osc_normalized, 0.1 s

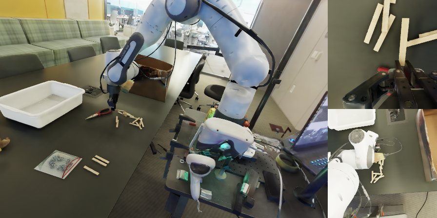R 623 -30 55, -1 1 -100, -31 95 1, 9. Camera 89 662 599, 25 -82 -51, -91 -38 16

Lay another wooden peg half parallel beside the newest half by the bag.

[-0.016, 0.038, 0.027, 0.002, 0.001, -0.010, 0.99]
